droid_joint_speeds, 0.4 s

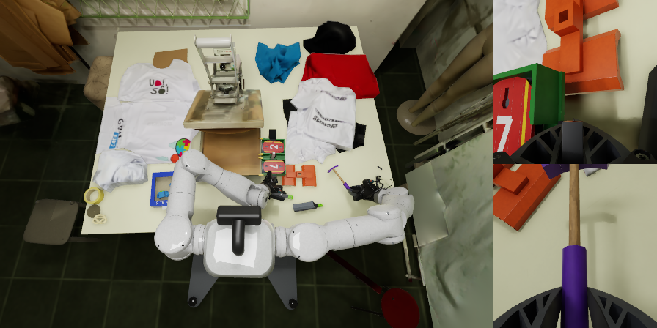R joints 2 -10 -72 -51 91 -19 62, 270 -556 79, 37 50 -78, 55 -80 -24, 19. L joints 13 -87 34 -106 -75 40 48, 316 -162 94, 52 -43 -74, -82 -1 -57, 10. Camera -15 -31 1343, 32 2 -95, 2 -100 -1

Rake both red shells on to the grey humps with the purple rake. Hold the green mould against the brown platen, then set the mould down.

[-0.64, -0.25, 0.16, 0.26, 0.47, -0.21, 0.06, 1.00, -0.07, -0.04, 0.01, -0.01, -0.04, -0.02, -0.03, 1.00]
